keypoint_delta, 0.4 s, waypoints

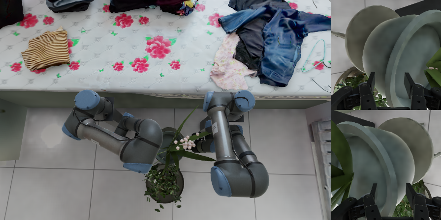R 143 1313 41, -54 84 1, 84 54 0, 50. L -77 1314 44, 55 84 0, 84 -55 -1, 50. Camera 1126, 1 97 24, 100 -1 0

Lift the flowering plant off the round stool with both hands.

R499501500523514499479486499 L500501500478514500522485500
